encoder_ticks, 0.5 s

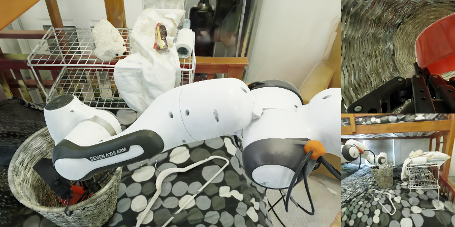R joints 35 66 -8 -51 10 114 114, 654 411 75, -8 1 -100, 100 5 -8, 5. Camera 126 575 807, 56 -53 -64, -69 -73 0
2450,2796,1961,1463,2165,3348,3348,5

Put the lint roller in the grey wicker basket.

2440,2798,1963,1473,2152,3338,3372,32
